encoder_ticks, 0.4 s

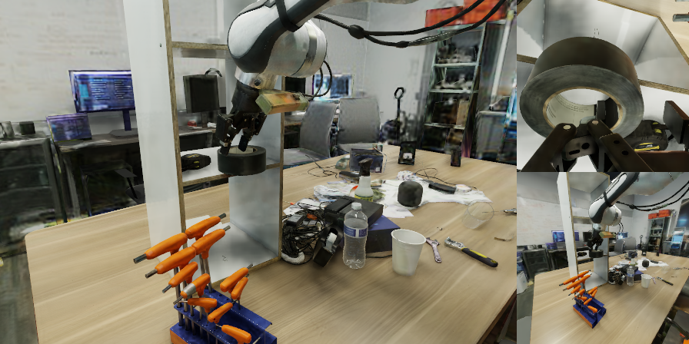R joints 6 15 -2 -101 7 139 -14, 724 62 377, 38 10 -92, -25 97 0, 59. Camera 90 445 543, 78 -56 -29, -59 -81 0
2114,2213,2025,897,2126,3625,1883,59

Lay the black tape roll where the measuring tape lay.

2114,2268,2029,915,2136,3674,1879,60
